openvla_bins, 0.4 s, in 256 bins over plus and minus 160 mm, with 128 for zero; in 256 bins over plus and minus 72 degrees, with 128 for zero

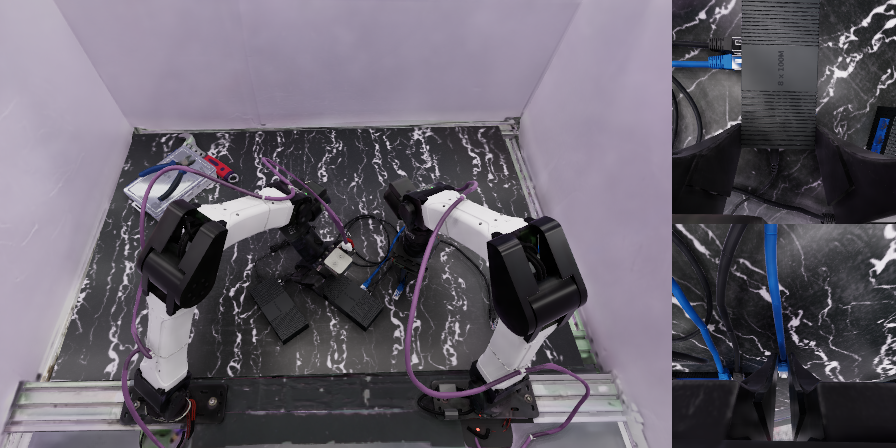R 157 121 880, 8 54 84, 85 41 -34, 9. L -11 130 882, 57 76 32, -63 65 -42, 65. Camera 843, 0 -53 -84

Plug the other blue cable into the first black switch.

118 131 128 130 135 138 0 128 128 128 128 128 128 118
